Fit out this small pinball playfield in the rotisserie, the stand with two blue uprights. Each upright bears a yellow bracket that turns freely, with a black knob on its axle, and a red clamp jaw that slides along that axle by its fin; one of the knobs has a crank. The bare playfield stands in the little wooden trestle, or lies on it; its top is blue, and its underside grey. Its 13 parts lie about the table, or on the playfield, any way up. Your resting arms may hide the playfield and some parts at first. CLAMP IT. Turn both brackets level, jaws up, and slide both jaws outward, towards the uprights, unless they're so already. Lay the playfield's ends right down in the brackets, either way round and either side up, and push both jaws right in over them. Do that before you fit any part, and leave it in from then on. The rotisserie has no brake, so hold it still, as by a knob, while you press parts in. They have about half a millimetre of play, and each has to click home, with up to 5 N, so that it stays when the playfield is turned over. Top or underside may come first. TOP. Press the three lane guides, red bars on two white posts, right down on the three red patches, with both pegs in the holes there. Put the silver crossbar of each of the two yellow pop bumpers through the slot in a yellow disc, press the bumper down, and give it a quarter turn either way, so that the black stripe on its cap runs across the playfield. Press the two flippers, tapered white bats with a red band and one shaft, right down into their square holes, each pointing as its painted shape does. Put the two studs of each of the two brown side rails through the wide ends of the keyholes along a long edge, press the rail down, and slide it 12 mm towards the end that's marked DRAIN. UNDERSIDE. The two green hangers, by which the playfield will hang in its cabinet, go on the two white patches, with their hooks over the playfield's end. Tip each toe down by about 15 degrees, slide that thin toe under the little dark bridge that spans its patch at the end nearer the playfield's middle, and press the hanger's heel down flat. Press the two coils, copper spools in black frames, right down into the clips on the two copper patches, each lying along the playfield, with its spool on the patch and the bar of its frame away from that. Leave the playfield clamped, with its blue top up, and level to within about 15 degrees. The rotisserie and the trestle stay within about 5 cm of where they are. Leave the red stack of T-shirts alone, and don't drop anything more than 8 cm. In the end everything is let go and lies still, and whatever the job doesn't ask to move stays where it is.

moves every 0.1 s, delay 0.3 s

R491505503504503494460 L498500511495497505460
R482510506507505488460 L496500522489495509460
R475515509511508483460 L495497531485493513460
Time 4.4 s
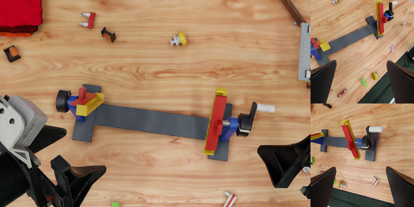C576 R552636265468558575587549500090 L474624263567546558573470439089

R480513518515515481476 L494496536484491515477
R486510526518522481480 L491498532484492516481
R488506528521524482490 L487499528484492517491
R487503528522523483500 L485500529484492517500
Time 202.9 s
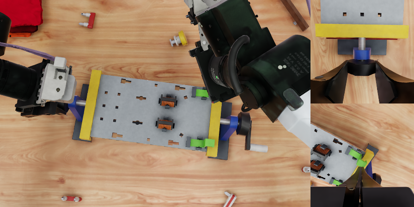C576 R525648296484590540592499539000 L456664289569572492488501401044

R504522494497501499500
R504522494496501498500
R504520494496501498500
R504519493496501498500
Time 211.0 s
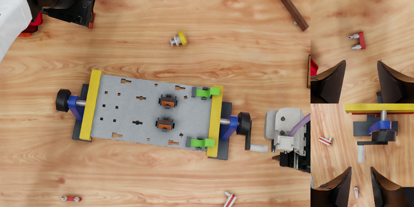C576 R553655266436576509513499599033 L458672343520587546595494469055

L495512518502490505500
L495513515501491505500
L495513513501491506500
L495512512501492506500
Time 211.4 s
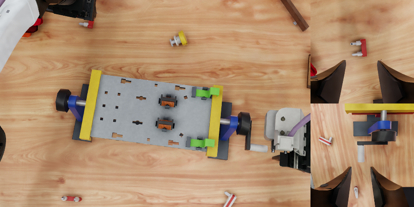C576 R553655266436576509513499599033 L458673348516586549597495477055

L494510510501493506500
L494508508501495505500
L493507506501496505500
L493506506501497505500
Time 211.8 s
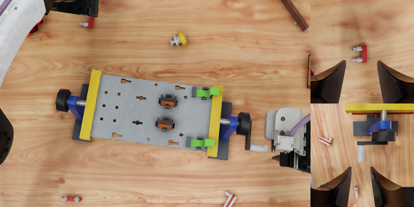C576 R553655266436576509513499599033 L459675350513586549598496482055

L493506507501497505500
L493506507502497505500
L494506506501498505500
L495505503501499503500
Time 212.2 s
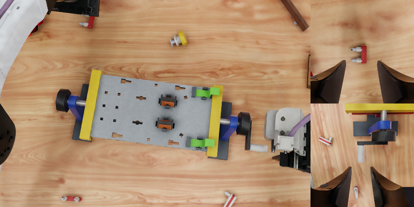C576 R553655266436576509513499599033 L458675350512587549599496484055

L498502502
hold
hold
L501499501
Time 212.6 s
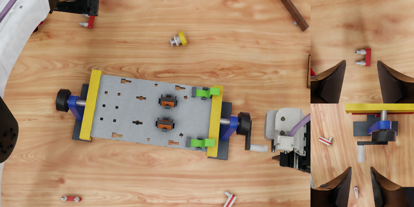C576 R553655266436576509513499599033 L457677351507587549599500486055

hold
hold
hold
L501498500
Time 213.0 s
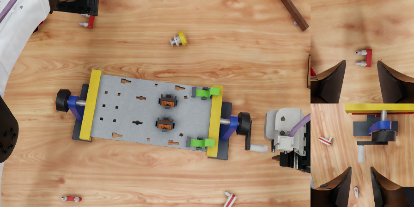C576 R553655266436576509513499599033 L457678352507586550599500486055

L501496500
L501496500
L501496500
R495507501 L503504502
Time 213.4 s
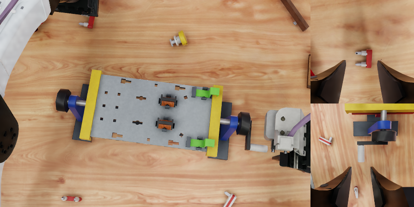C576 R553656266436576509513499599033 L457678352507587550599500486055

R491512502 L504510503500501500500
R490512502 L504511503
R490509506 L503516503
R492507508 L502520502
R492507508 L501522502
R494505507 L500523501
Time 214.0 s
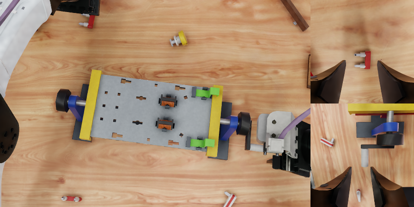C576 R551659265436577507512502599033 L458678352508586551599500486055

R494504507 L500524500497501501500
R494505507 L500524499497501501500
R493507505 L500524499497501501500
R492507505 L499525499497500501500
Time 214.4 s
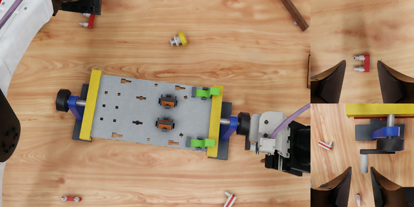C576 R549661266436576508513501599033 L458679354508585552599500485055

R494505506 L499523499497500501500
R496502506 L499521499497500501500
R498501506 L499518498497500501500
R498500505 L500517498497500501500
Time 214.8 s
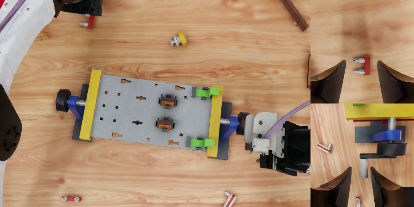C576 R547663266436577508513501599033 L458682354508585552599500485055

R498500504 L499517498497500501500
R498500504 L499517498497500501500
R499500503 L499515498497500501500
R499500502 L499510498
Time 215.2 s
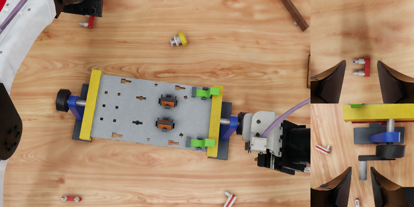C576 R547663266436576509513500599033 L458682354508585552599500485055

L500502500
L500497501
L500497501
L500497500
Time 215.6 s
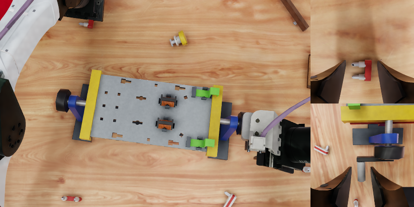C576 R547663267436576509513499599033 L458687353507587549599500485055

L500497501
L500497500
L500497500
L500497500
L500497500
L500497500
R500500500499500500475 L500497500500500500460
R500500500499500500475 L500497500500500500460
R500500500499500500481 L500498500500500500460
L500498500500500500467
